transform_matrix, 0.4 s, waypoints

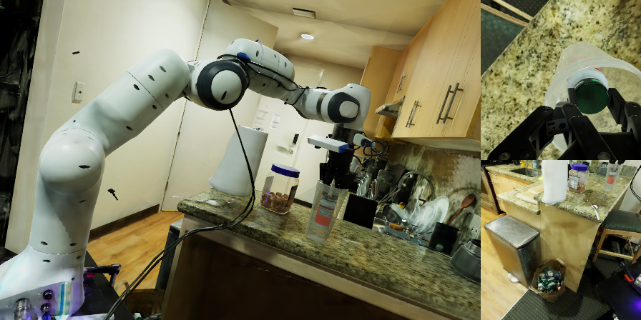R 710 -199 158, 6 -2 -100, 27 96 -1, 38. Camera -211 -669 341, 71 69 -15, 70 -66 26
matrix: -0.962 0.266 0.060 0.710 0.265 0.964 -0.023 -0.199 -0.064 -0.007 -0.998 0.158; gripper: 0.038

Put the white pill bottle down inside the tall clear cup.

matrix: -0.962 0.266 0.057 0.711 0.265 0.964 -0.019 -0.199 -0.059 -0.003 -0.998 0.158; gripper: 0.053
